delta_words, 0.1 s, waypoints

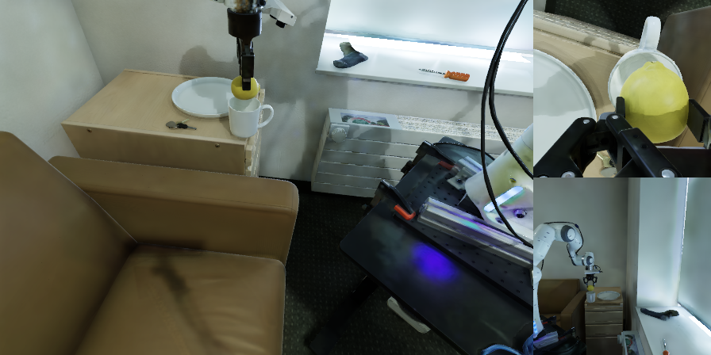R -36 320 646, 2 100 -1, 16 -1 -99, 58. Camera 519, 4 72 69, 100 -6 0

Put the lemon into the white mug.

R left 2 down 36 tipleft 1 close 40
